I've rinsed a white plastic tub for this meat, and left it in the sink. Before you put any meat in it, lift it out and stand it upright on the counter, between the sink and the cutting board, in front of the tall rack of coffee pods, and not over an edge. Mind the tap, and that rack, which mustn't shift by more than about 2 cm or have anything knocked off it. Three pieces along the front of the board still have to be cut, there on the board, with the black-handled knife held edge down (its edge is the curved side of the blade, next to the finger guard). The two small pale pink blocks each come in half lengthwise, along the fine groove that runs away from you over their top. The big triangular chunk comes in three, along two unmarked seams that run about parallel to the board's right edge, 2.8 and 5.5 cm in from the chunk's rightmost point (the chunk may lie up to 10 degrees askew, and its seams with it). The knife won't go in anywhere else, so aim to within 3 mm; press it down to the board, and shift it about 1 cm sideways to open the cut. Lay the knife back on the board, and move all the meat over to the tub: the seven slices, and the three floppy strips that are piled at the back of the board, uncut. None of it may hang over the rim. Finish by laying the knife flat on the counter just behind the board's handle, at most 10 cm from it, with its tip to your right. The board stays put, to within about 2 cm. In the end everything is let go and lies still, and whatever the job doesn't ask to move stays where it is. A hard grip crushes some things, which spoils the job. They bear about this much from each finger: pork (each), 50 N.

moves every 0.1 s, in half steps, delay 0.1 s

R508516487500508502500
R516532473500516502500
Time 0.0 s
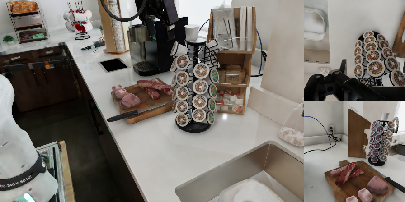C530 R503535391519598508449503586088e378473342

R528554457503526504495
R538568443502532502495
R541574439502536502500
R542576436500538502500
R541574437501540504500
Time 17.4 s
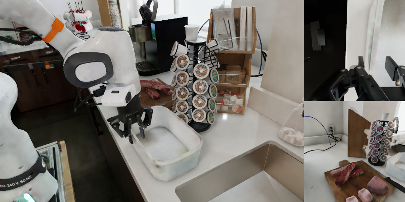C530 R479607378506600501585495553040e383472347

R483404533498450502504
R475418557498446502500
R468444578498448502510
R464464589499450504506
R468480576499460504500
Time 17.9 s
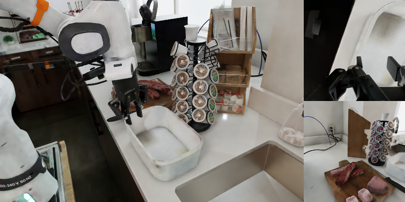C530 R476593388506600502563495577050e374474342

R470484576497462507505
R470484578497460507505
R477486569497466507500
R478488575497464507505
R476488581495460507505
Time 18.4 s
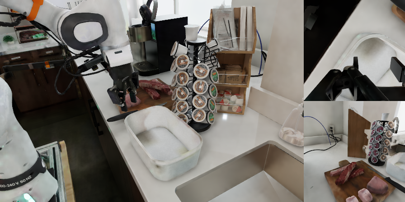C530 R472590401505600503543495590057e376474340

R479492568495466507500
R478490576495464507505
R476490581495460507505
R481492568495466507500
R479490574495464507505
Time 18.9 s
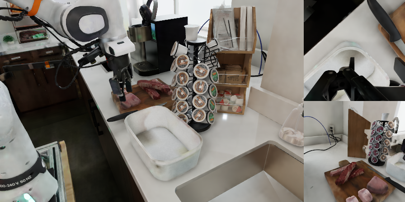C530 R468587415504600503520496598065e380473342

R478490580495460507505
R481492568495466507500
R478492575495464507505
R476492581493462505505
R481492570495466505500
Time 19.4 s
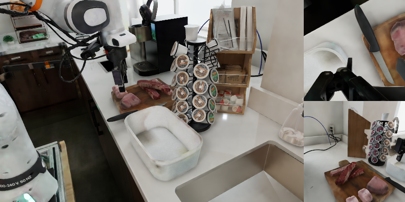C530 R464585428503600503497497600076e386472346

R478492576493464505505
R478492578493462507505
R481494572493466507500
R483494570495470505506
R485496561495474505506
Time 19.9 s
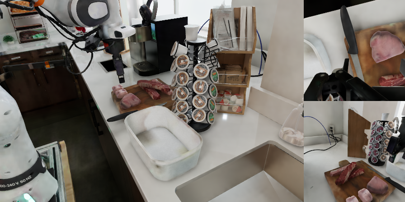C530 R461582441502600503476498597081e390471350

R486498553495476505500
R487498545495480505500
R488498536495484505500
R490500526495488505500
R491500522495490505500
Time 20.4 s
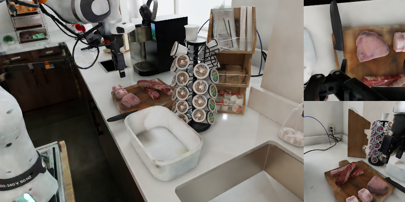C530 R459581450501600502462498593087e394471355

R491502520494492503500
R491502522494492503500
R491502522494492503500
R491502520494492503500
R494502515494494503500
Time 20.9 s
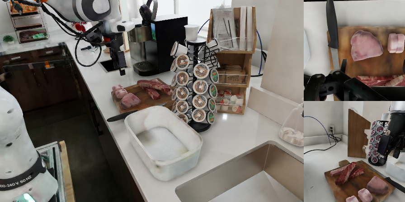C530 R458580453501600502457498590087e395471357

R495502509494496503500
R497504505494498503500
R496504501
R496504501
R496504501
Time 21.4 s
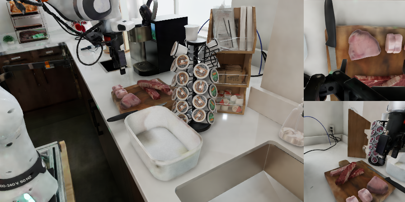C530 R457580454500600502456499590087e396471358

R498504502
R500502502
hold
R504500497
R503500495
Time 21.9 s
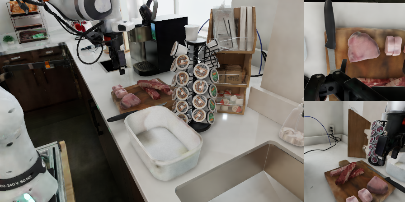C530 R457581455499600500455499590087e397471359

R501500496
hold
hold
hold
hold
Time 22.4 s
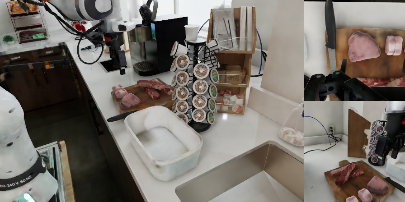C530 R457581454499600500455500589087e397471359

hold
R497518484493502495495
R497538468486500490495
R494560452477500485487
R489576445473500482491
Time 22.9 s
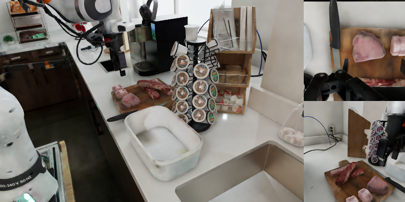C530 R458584451503600494456507590079e397472360

R490576449475500484493
R490578449475500482490
R494578448475500482490
R494574452477498483493
R495572456477498485491
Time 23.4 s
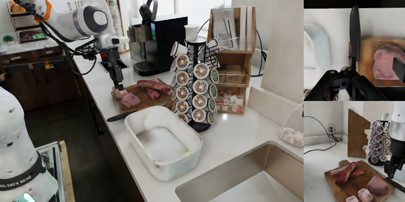C530 R456597440515596475458529586062e399472364

R496564460480498487491
R496558464482500489493
R495548468484500490500
R494540475489500492500
R495532479491500493495
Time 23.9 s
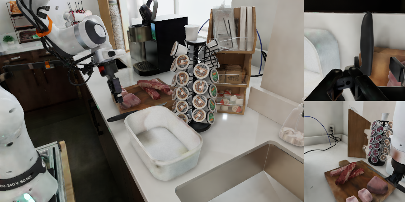C530 R456607433523590464461543582053e402473369

R495526483491500495495
R493522483491500497495
R494520485493500497500
R494520487493498497500
R494522485493498497500
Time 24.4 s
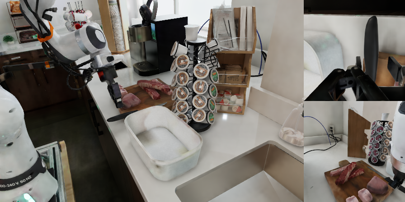C530 R457610430526588460463548580047e404474372

R492518487
R491514491
R491510495
R491506497
R493504497
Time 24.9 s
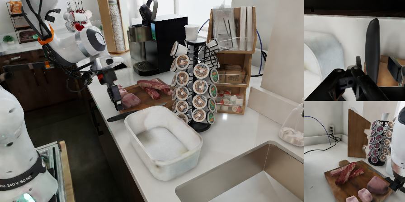C530 R456612429527586458463550578047e405474373

R497502496
hold
hold
hold
hold
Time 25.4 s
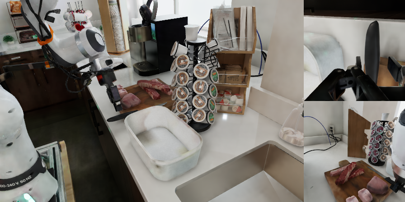C530 R456613428527586457463550578047e405475373

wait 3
R501514496
R504528489
R508538485
R510546484
R510546486
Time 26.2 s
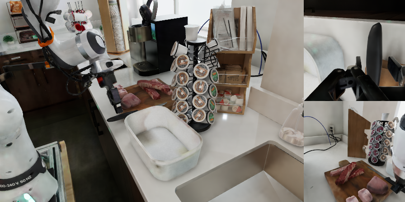C530 R456616426527586457462551578047e406475374

R512544488
R509532494
R508522499
R505514503
R505508505
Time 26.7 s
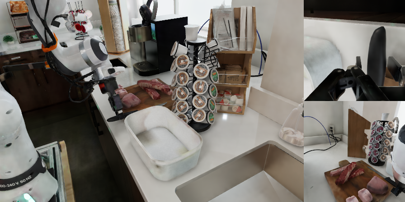C530 R457620424527586457462551577047e409476376

R505508505504502499460
R505506503504502499460
R505506503502500500460
R502506502500500500465
R498504500500500500472
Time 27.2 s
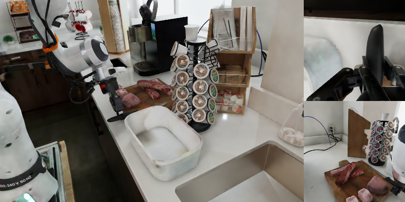C530 R458621424527586458463550578029e409476376

R498504500500500500472
R498504500500500500472
R498504500
R496504501
R496504501
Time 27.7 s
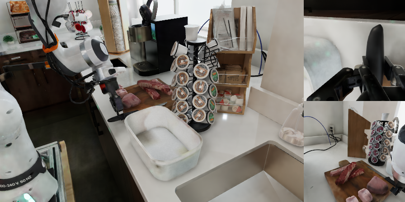C530 R458621424527586458463550578028e409476375

R496504501
R496482501509500507490
R496462503520500511490
R496442501527500514490
R497424494529498516490
R500428490522496511490
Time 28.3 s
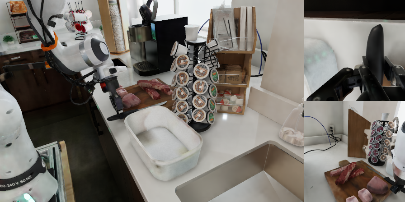C530 R457619427522592466462540583028e406475372

R502440488513496506490
R498458486506496501490
R496472488
R496478490
R499478494
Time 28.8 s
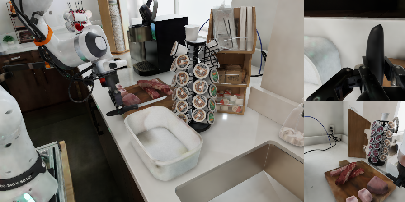C530 R457614426521593471461535585028e401472365

R501478496
R501482496
R499488494
R497496494
R497500496
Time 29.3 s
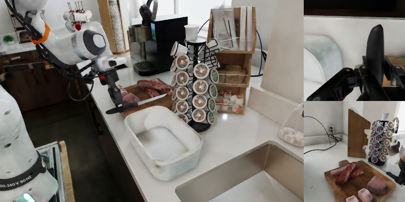C530 R457611425521594473459534585028e399472363

hold
hold
hold
hold
R503502504
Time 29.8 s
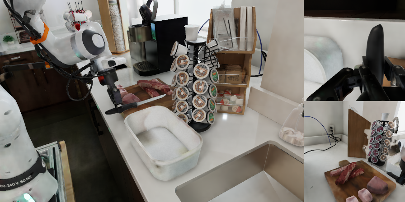C530 R457611425521594472459534585028e399472362

R503502504
R503502504
R503502504
R503502504
R502494512509500507490
R501488518520500511490
R502478526533500515490
R506470527543500517490
R504466526548498519490
R497466521551498516490
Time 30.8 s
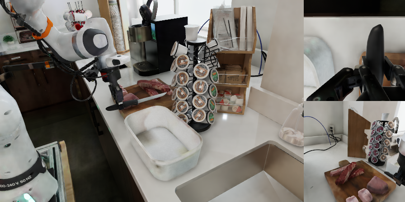C530 R458609431509599488459515590028e398472359

R487470522551498516490
R479474524553500514490
R473478523553500514490
R473480523553500514490
R471484521553502512490
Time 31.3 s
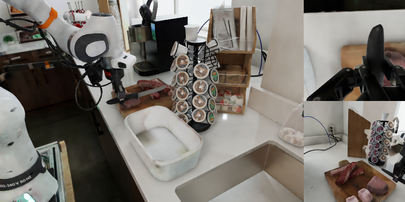C530 R456604437496598520460480590028e397471351

R471486521553502512490
R471488519551504512490
R470490517551504512490
R470492517551504512490
R468494517551506512490
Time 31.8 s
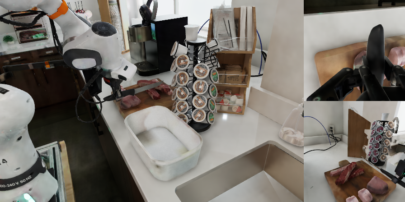C530 R452602443487585551466448579028e402472344

R466496516549506512490
R463496512549506512490
R450500506549506514490
R439502502549504516490e527510469
R431508487536502512490e517510465
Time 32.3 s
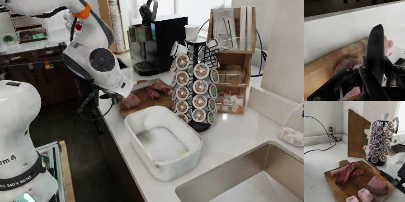C530 R445601448482563576476423558028e410474340

R433512476524502508490
R439516471513502504490
R445512470509500505490
R453510471507500503490
R459508474507502503490
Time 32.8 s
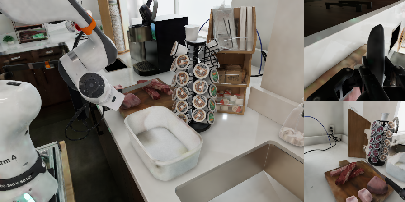C530 R435603447480553582478416549028e411474338

R472506476
R476510477
R480516479
R482520479
R482526479
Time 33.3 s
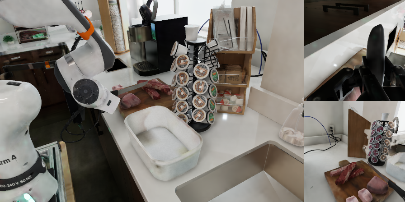C530 R433603446480551584479414547028e411474337

R484528478
R487526480
R487524482
R489520482
R489518483
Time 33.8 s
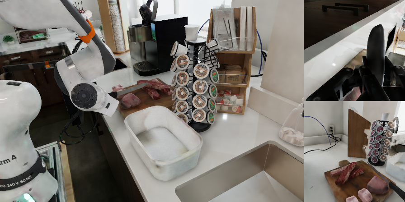C530 R432604445481550585479414546028e411474338

R489518483
R490516485
R492512489
R497506492
hold
